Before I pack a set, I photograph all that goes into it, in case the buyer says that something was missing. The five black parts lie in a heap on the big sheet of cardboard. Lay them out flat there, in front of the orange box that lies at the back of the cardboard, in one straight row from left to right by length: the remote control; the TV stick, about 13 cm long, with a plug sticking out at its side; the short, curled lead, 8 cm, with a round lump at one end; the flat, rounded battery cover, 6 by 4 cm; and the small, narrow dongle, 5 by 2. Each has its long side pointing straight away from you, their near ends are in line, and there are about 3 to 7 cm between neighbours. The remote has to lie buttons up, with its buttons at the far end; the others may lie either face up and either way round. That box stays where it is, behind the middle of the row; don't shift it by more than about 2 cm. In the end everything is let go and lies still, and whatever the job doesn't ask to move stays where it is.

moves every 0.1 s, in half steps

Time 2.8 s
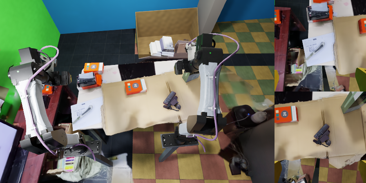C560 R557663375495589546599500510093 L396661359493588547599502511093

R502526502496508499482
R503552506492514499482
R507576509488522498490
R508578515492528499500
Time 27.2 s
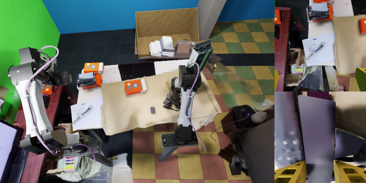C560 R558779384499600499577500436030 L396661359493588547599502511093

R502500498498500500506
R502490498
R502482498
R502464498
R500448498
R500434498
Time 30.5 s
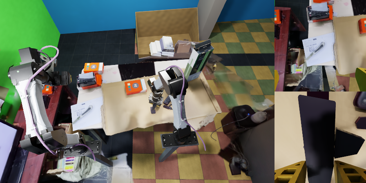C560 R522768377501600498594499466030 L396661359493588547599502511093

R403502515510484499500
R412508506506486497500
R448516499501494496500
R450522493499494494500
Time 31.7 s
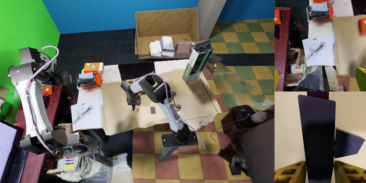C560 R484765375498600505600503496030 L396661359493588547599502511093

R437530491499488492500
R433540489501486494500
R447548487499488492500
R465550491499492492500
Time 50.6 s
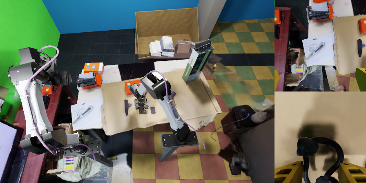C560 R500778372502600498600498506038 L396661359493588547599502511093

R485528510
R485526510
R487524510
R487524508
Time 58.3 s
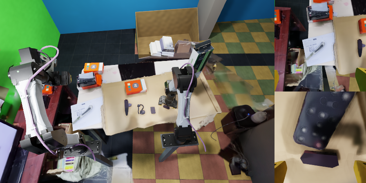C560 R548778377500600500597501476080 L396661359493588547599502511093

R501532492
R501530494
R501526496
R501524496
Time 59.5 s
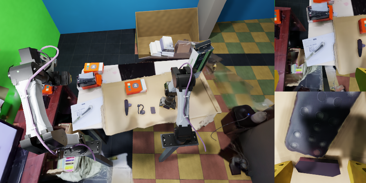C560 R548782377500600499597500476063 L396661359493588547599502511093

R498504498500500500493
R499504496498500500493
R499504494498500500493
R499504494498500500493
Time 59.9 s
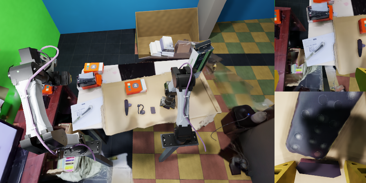C560 R548782377500600499597500476054 L396661359493588547599502511093

R499504492498500500493
R499502492498500500493
R499502492498500500493
R499502492498500500495
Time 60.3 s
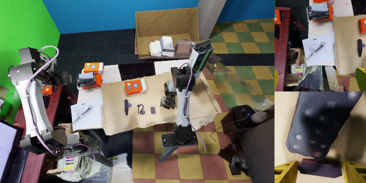C560 R548782377500600499597500476052 L396661359493588547599502511093

R499502492498500500495
R499492492498500500506
R499484492
R499464494
R499444494
R499424494
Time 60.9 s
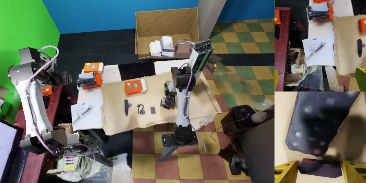C560 R548781376500600498597500476052 L396661359493588547599502511093

R498406498
R498422500
R499448492
R500470482
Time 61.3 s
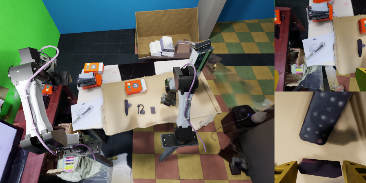C560 R548773379500600501597500476052 L396661359493588547599502511093

R500476482494500499500
R500476486
R500476488
R499476492
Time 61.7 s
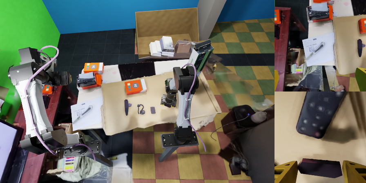C560 R548772376500600498597499476052 L396661359493588547599502511093

R498480500
R499488504
hold
hold
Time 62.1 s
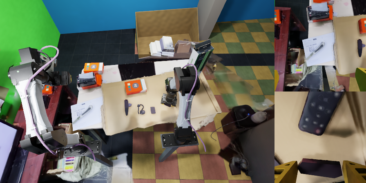C560 R548770376500600499597500476052 L396661359493588547599502511093

hold
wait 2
R494502499502516500500
R490502497502530500500
R487502494502544500500
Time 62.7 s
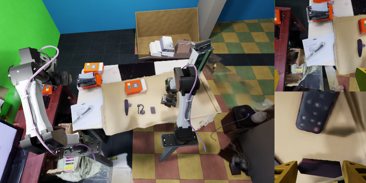C560 R548770375500600498596499471052 L396661359493588547599502511093

R484500498502552500500
R480500501504554501500
R479500503506556499500
R480500501506558499500
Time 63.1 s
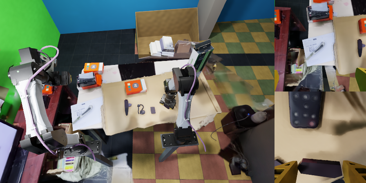C560 R546771373500600496585497447052 L396661359493588547599502511093

R479502503506558499500
R481502509508558499500
R482504512510558499500
R483506510510558499500
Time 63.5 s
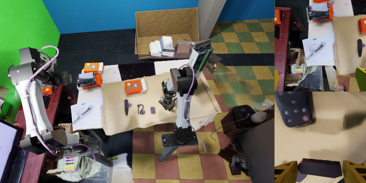C560 R544771372501600495568496427052 L396661359493588547599502511093

R483508510508560499500
R484510512508560499500
R485512510508558499500
R487518508508558499500
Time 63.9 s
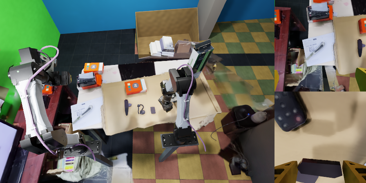C560 R542771372501600497546497411052 L396661359493588547599502511093

R489522505506558499500
R492530503504548499500
R492538501502540498500
R495538495500526498500
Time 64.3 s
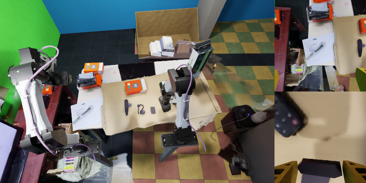C560 R541773373500600499525499403052 L396661359493588547599502511093

R497540496498516498500
R498538498500508498500
R498534500
R498532502
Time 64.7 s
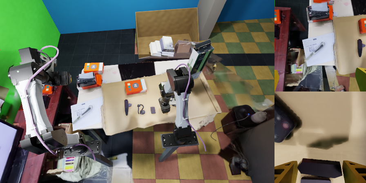C560 R540776372500600498521498402052 L396661359493588547599502511093

R497532504
R498534502
R498534502
R497532504
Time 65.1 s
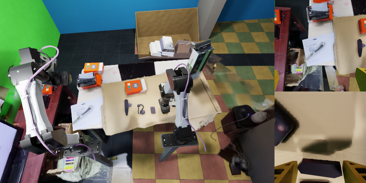C560 R541778372500600498521498402052 L396661359493588547599502511093

R497530506
R497526506
R497522506
R497520508
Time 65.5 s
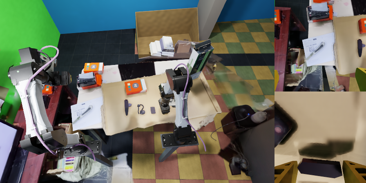C560 R541779372500600498521498402051 L396661359493588547599502511093

R497520506
R497520506
R499516506
R499508506
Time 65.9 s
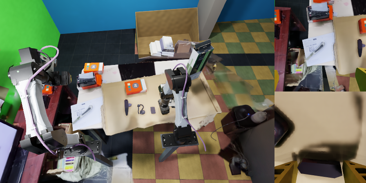C560 R540781372501600498521497402051 L396661359493588547599502511093

R501502508
R501500504
hold
R502500498
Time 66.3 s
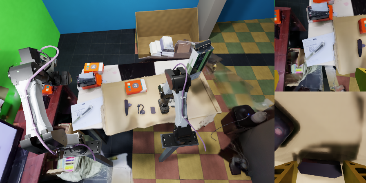C560 R540781373500600499520499402051 L396661359493588547599502511093

R503500496
R503502496
R503500496
R503500496
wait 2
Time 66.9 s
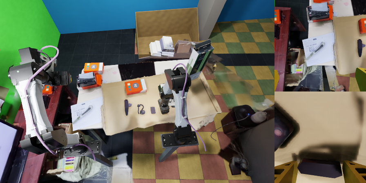C560 R540781373501600499520499402051 L396661359493588547599502511093

R500500498500500500528
R500500498500500500528
R500500498500500500517
hold
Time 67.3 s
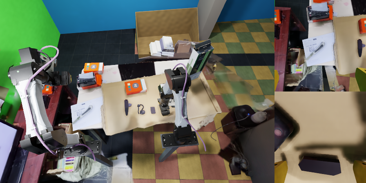C560 R540781373501600499520499402078 L396661359493588547599502511093

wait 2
R501494496
R501486496
R501474494
R501462496
R500444500
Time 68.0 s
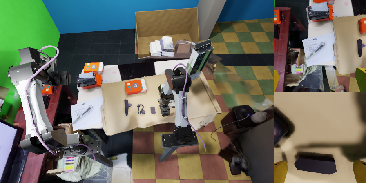C560 R540780372501600499520498402078 L396661359493588547599502511093

R499428504
R510418513497490504500
R522416519495480507500
R535432537490466511500
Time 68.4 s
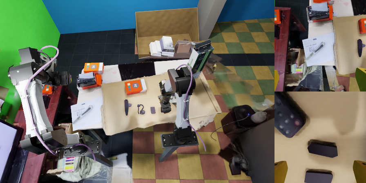C560 R542771375501600500525500403078 L396661359493588547599502511093

R545444558490458517500
R532458549492460517500
R531472540487456518500
R531490526481450520500
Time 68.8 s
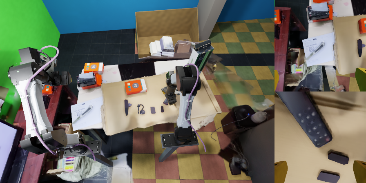C560 R548764387497600502538503407078 L396661359493588547599502511093

R526496518481458518500
R533494527481456518500
R532492529479454519500
R527492528481460520500
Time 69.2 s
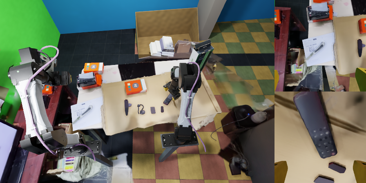C560 R555765397492600495557500418078 L396661359493588547599502511093

R527492522483462518500
R522490505481464518500
R519492507481466518500
R517494506482472516500
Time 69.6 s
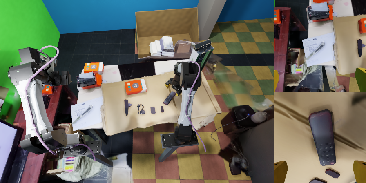C560 R560764403490599489569499428078 L396661359493588547599502511093

R511494495484480516500
R507494491484484514500
R506492489486486514500
R507492495488486513500
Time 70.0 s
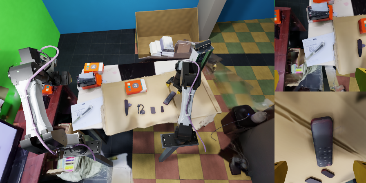C560 R561764405489598485575498434078 L396661359493588547599502511093

R508492497488488513500
R508494497488490513500
R509496495488490513500
R506496489488492513500
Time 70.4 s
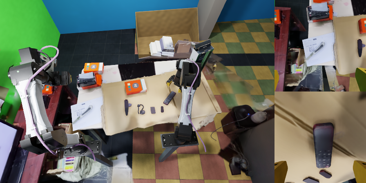C560 R563764408488598483578499438078 L396661359493588547599502511093

R502494484490494511500
R500494484490498511500
R500494486493498509500
R500494488493500509500
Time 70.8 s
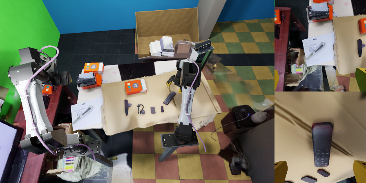C560 R563764407488597481579498439078 L396661359493588547599502511093

R500496488493500509500
R499496490495500507500
R499498492495500505500
R497498496
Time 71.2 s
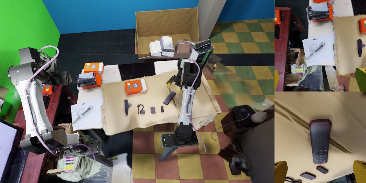C560 R564763406485596479579499439078 L396661359493588547599502511093

R496500497
hold
hold
hold
R501520504496500503500
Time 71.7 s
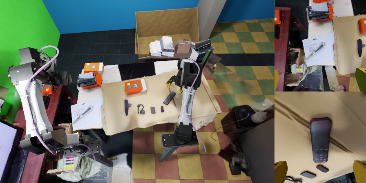C560 R563763406484596478579499439078 L396661359493588547599502511093

R503538506491500507500
R503550504489500509500
R503550494487500510500
R500536486489500509500
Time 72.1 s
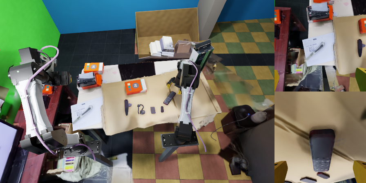C560 R564772407480594473580499439078 L396661359493588547599502511093

R497526490491500507500
R495520489496500503500
R493522493
R493522491
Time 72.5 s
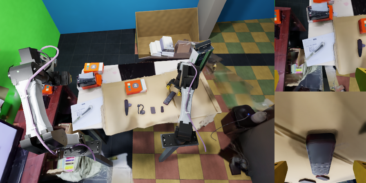C560 R563775406478593470580499439078 L396661359493588547599502511093

R493524491
R493528491
R493530493
R493530495
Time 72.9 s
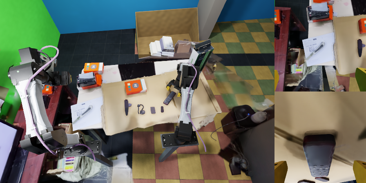C560 R563776405478593469580499439078 L396661359493588547599502511093

R493528495
R493528495
R491528495
R490528497
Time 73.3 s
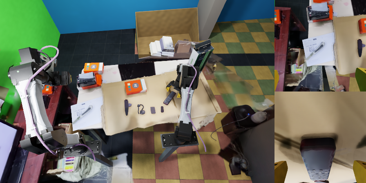C560 R563778404478593469580499439078 L396661359493588547599502511093

R492528497
R492524497
R492522497
R494518497502502500495
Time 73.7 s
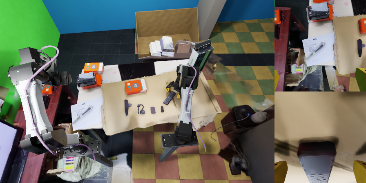C560 R563780404478593470579499439078 L396661359493588547599502511093

R496516499502502500495
R494516499502502500493
R492514499502500500493
R496512499502500498493
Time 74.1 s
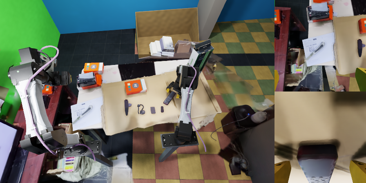C560 R563781403477593470579500439068 L396661359493588547599502511093

R498508500502500498493
R498504502500500498493
R500502502500500498493
R500502502500500498493
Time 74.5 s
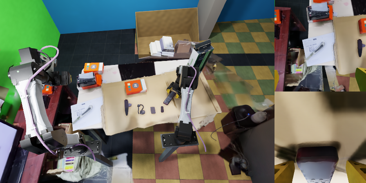C560 R562782403477593470579500439059 L396661359493588547599502511093

R500502502500500498493
R500502502500500498493
R500502500500500498493
R500502500500500500493
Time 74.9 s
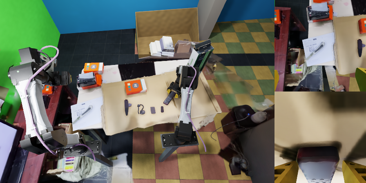C560 R562782403477593471579500439050 L396661359493588547599502511093

R500502500500500500493
R500502500500500500493
R500502500500500500493
R500502500500500500493
